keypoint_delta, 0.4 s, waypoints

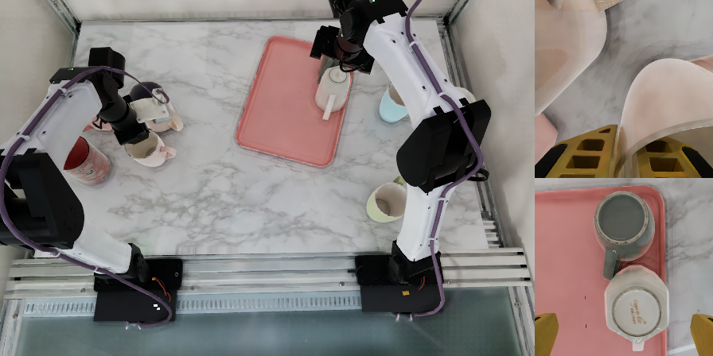R 172 643 513, 5 92 39, 96 6 -28, 85. L -313 724 357, -1 99 10, 47 10 -88, 6. Camera 810, 0 95 32, 100 0 0

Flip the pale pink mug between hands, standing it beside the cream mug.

R499513494515513479507498482 L498506487499498480506503470
